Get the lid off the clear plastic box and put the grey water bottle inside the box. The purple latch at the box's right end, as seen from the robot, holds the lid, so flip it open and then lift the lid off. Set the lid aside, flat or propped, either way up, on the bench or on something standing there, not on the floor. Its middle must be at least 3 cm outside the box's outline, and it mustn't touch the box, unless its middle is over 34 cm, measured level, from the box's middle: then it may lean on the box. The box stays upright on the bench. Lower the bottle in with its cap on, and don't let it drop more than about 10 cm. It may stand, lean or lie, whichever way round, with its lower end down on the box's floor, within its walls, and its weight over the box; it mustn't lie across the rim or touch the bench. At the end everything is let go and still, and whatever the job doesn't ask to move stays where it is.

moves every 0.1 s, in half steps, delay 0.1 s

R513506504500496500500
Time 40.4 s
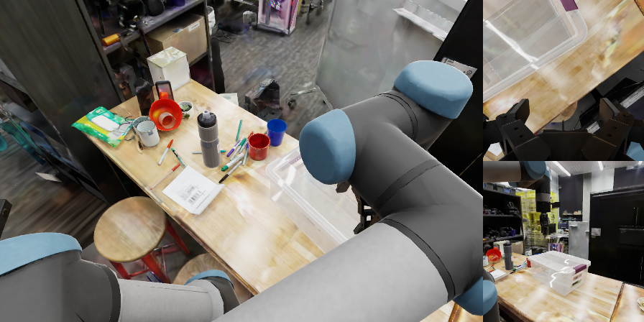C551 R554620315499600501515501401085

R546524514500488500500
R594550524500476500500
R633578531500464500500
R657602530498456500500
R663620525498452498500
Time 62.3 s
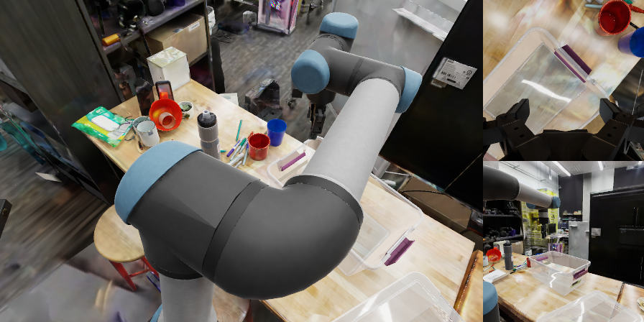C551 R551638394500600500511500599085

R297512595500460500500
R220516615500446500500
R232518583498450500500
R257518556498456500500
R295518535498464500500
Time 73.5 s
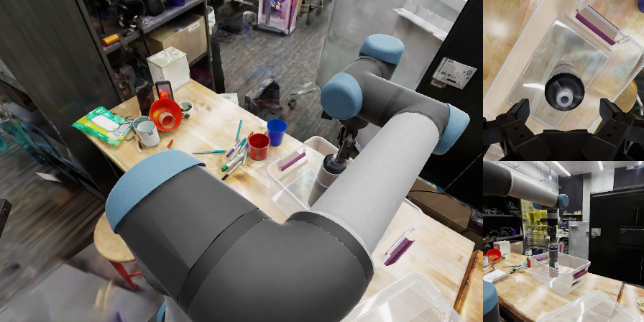C551 R568640373500600499528501596085

hold
hold
hold
hold
hold
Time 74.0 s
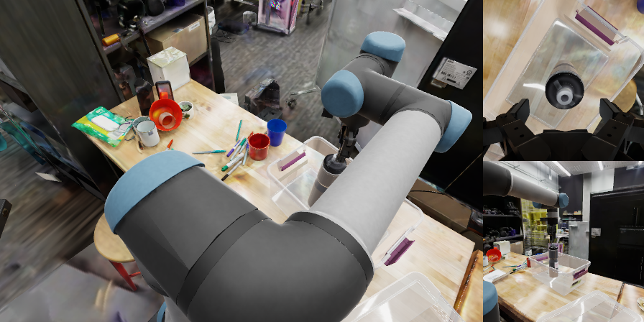C551 R568639373500600499528500596085

hold
hold
hold
hold
hold
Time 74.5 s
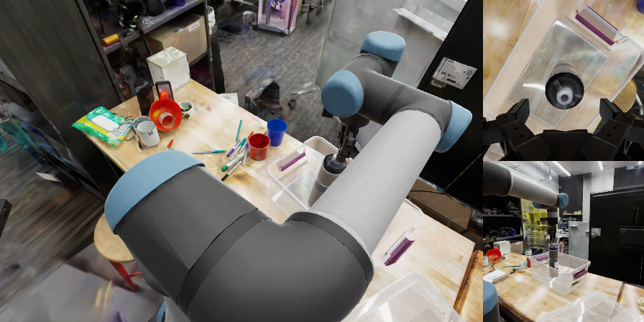C551 R568639373500600499528500596085

hold
hold
hold
hold
hold
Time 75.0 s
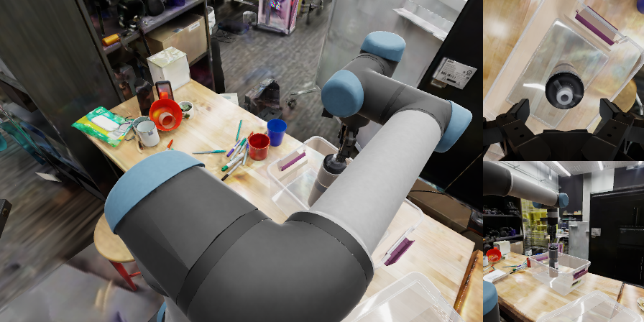C551 R568639373500600499528500596085

done
